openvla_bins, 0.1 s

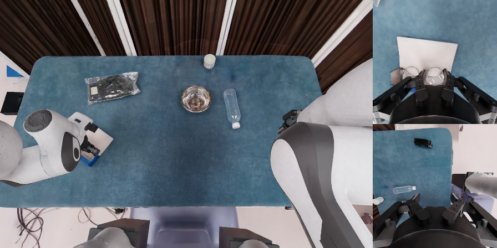R 254 65 524, 2 37 93, -4 93 -37, 85. L -394 100 827, -4 33 94, 89 44 -12, 50. Camera 831, 0 -36 -93

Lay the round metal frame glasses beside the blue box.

128 128 128 128 128 128 255 129 126 128 128 128 128 128
